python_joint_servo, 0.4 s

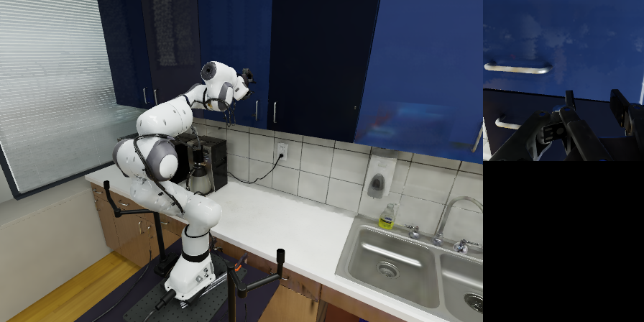R joints 0 -48 1 -132 0 158 88, 472 4 979, 97 0 -26, 26 0 97, 42. Camera -631 -622 1138, 78 49 -39, 53 -85 0
arm.servo_j([-0.004, -0.846, 0.010, -2.297, 0.005, 2.751, 1.530])
arm.gripper.move(0.042)

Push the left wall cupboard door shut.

arm.servo_j([-0.002, -1.005, 0.014, -2.406, 0.009, 2.685, 1.538])
arm.gripper.move(0.087)
